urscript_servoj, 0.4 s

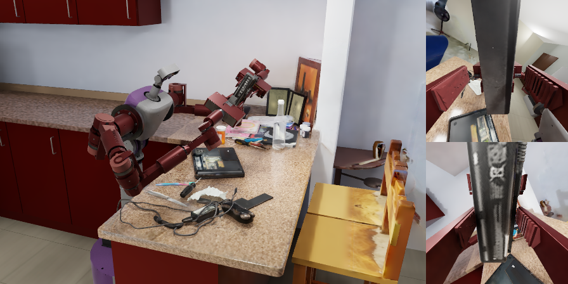R joints 9 48 33 -104 146 29 -26, 500 -40 359, 14 98 14, 84 -5 -53, 51. L joints -26 79 -49 -70 -120 64 3, 528 1 399, -9 -99 -9, -85 3 53, 74. Camera 983 -1678 778, -32 88 -34, 94 34 0
servoj([0.1602, 0.8301, 0.5822, -1.8133, 2.5416, 0.5076, -0.4497]) # right
rq_move(114) # right
servoj([-0.4616, 1.3801, -0.8473, -1.2294, -2.0944, 1.1166, 0.0601]) # left
rq_move(51) # left

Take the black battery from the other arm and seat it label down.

rq_move(226) # right
servoj([-0.4556, 1.4050, -0.8253, -1.2469, -2.0772, 1.0774, 0.0394]) # left
rq_move(55) # left
